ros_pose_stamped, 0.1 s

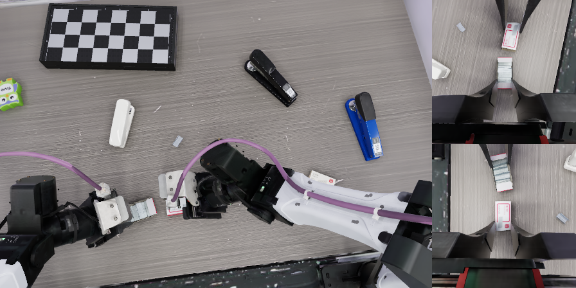R 194 43 23, -4 76 -65, 100 2 -4, 39. L 183 179 32, 19 -76 -62, -97 -24 1, 36. Camera 120 11 733, 27 -5 -96, -12 -99 2
right_pose: {position: {x: 0.1941, y: 0.0428, z: 0.0226}, orientation: {x: -0.642, y: -0.643, z: -0.278, w: 0.311}}
right_gripper: {position: 0.0391}
left_pose: {position: {x: 0.1832, y: 0.1792, z: 0.0323}, orientation: {x: 0.710, y: -0.553, z: 0.342, w: 0.272}}
left_gripper: {position: 0.0358}

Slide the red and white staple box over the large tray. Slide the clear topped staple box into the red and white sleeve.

right_pose: {position: {x: 0.2019, y: 0.0478, z: 0.0236}, orientation: {x: -0.637, y: -0.643, z: -0.298, w: 0.304}}
right_gripper: {position: 0.0365}
left_pose: {position: {x: 0.1889, y: 0.1757, z: 0.0311}, orientation: {x: 0.713, y: -0.547, z: 0.348, w: 0.267}}
left_gripper: {position: 0.0331}
